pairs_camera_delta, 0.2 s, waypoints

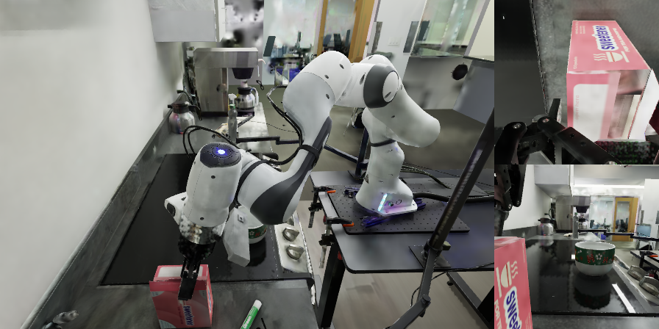R -139 267 605, -27 83 49, 3 51 -86, 84. Camera 670, 0 -87 -50

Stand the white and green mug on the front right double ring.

position x=+4 y=-9 z=-5 grip=+1
